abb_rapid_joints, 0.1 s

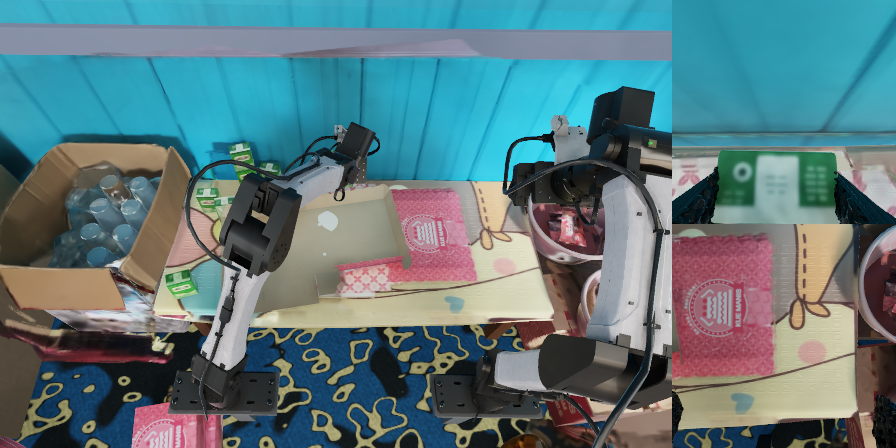R joints -14 77 99 -84 -5 -11, 277 -310 318, 47 -1 -88, -3 -100 0, 94. L joints -30 129 100 -21 -19 -22, 531 21 86, 68 -2 -73, -3 -100 0, 49. Camera -147 49 854, 55 -1 -83, 1 -100 1
T_ROB_R: MoveAbsJ [-14.0,77.5,99.3,-83.9,-5.4,-11.4], vmax, fine, tool0;
T_ROB_R: g_MoveTo 94.0;
T_ROB_L: MoveAbsJ [-29.6,129.2,100.2,-21.4,-19.0,-21.6], vmax, fine, tool0;
T_ROB_L: g_MoveTo 48.7;

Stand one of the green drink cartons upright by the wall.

T_ROB_L: MoveAbsJ [-29.6,131.2,99.9,-18.9,-20.9,-22.0], vmax, fine, tool0;
T_ROB_L: g_MoveTo 42.7;
